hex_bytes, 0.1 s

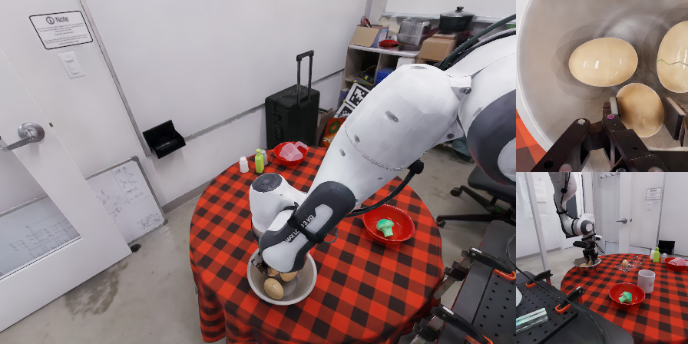R -5 714 428, 1 100 0, -73 0 -68, 45. Camera 760, -4 63 78, 100 7 0

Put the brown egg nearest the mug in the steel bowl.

800800800800800800F22
